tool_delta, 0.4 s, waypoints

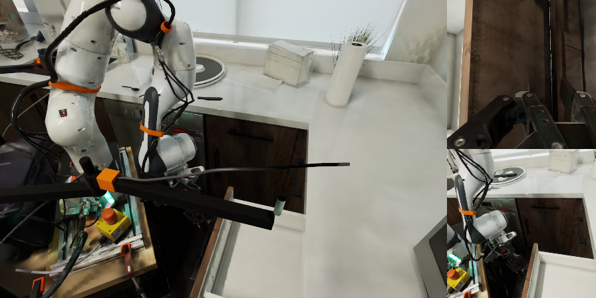R -51 728 442, 50 56 -66, -62 77 18, 31. Camera 615, 0 65 76, 100 0 0

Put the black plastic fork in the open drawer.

R457493415495509504499
